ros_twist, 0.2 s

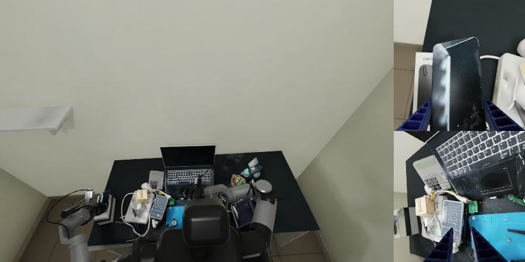R 362 69 244, 51 50 -70, -8 -78 -62, 26. L 350 616 182, 64 3 -77, 12 -99 6, 66. Camera -97 1 1313, 68 -2 -73, -5 -100 -2

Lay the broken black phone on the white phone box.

right_twist: {linear: {x: 0.000, y: 0.000, z: 0.000}, angular: {x: 0.00, y: 0.00, z: 0.00}}
right_gripper: {position: 0.026}
left_twist: {linear: {x: 0.001, y: 0.108, z: -0.059}, angular: {x: 0.21, y: -0.01, z: 0.05}}
left_gripper: {position: 0.053}
